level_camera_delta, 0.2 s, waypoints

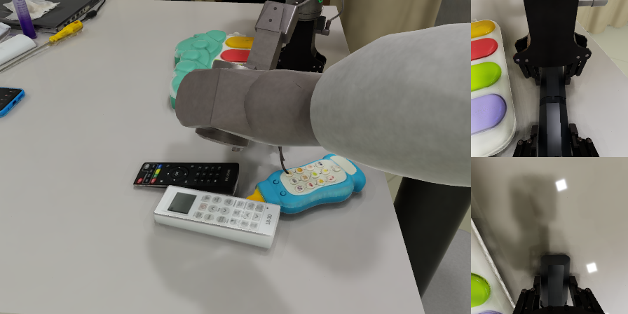R 110 398 668, 0 100 0, 91 0 -41, 37. L 74 404 591, 34 57 75, 91 0 -42, 40. Camera 417, 0 64 77, 100 -1 0

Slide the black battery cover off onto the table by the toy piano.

R502499506500500500495 L500502498499500500460
